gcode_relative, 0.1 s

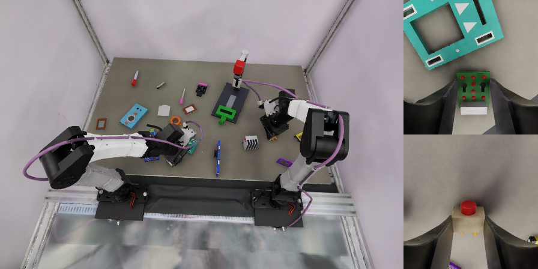R 296 -321 21, 20 12 -97, 51 -86 0, 38. L 169 109 18, 34 -36 -87, -69 -72 2, 44. Camera -192 -1 869, 49 1 -87, 4 -100 2

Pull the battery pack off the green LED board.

T1 G91 G1 X0.0 Y0.0 Z0.0 A0.0 B0.0 C0.0 S23.9
T2 G91 G1 X1.1 Y-1.8 Z0.9 A-0.3 B-0.4 C-0.2 S30.4
